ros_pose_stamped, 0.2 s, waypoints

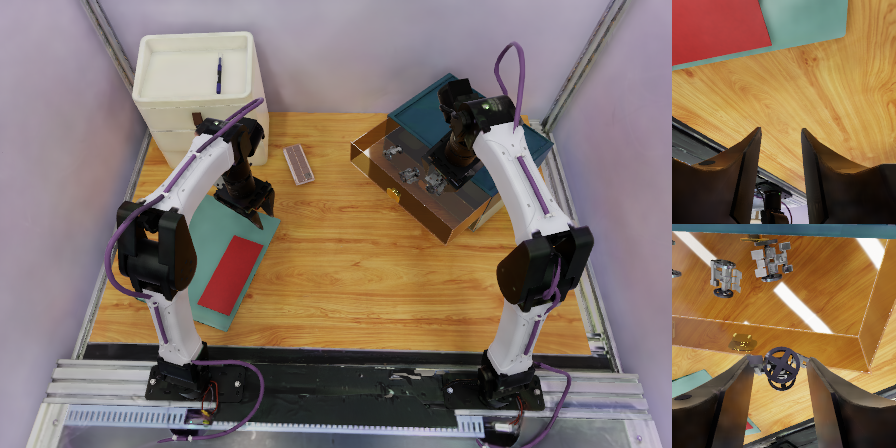R 387 -193 215, 35 -7 -94, -70 -68 -21, 45. L 335 188 128, 0 0 -100, 86 -51 0, 32. Camera -164 1 957, 51 2 -86, 3 -100 -1
right_pose: {position: {x: 0.3871, y: -0.1932, z: 0.2155}, orientation: {x: -0.899, y: 0.399, z: -0.175, w: 0.040}}
right_gripper: {position: 0.0451}
left_pose: {position: {x: 0.3346, y: 0.1882, z: 0.1278}, orientation: {x: 0.868, y: 0.497, z: -0.001, w: 0.001}}
left_gripper: {position: 0.0316}

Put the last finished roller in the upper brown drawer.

right_pose: {position: {x: 0.3869, y: -0.1925, z: 0.2076}, orientation: {x: -0.901, y: 0.402, z: -0.159, w: 0.031}}
right_gripper: {position: 0.0397}
left_pose: {position: {x: 0.3356, y: 0.1880, z: 0.1284}, orientation: {x: 0.867, y: 0.497, z: 0.004, w: 0.001}}
left_gripper: {position: 0.0305}
